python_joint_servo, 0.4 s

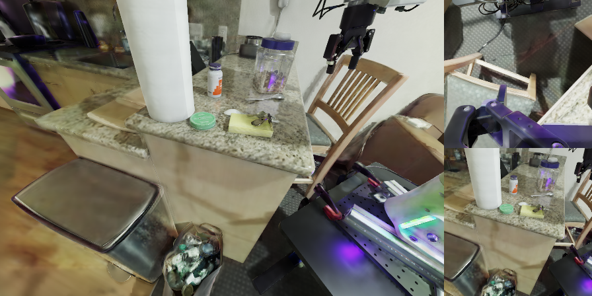R joints -3 -20 1 -138 -5 109 7, 393 -34 113, -17 -10 -98, 15 98 -12, 86. Camera 97 570 238, 64 -38 -66, -47 -88 6
arm.servo_j([-0.054, -0.341, 0.023, -2.404, -0.085, 1.902, 0.129])
arm.gripper.move(0.086)

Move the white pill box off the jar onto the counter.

arm.servo_j([-0.059, -0.310, 0.047, -2.270, -0.027, 1.817, 0.327])
arm.gripper.move(0.067)
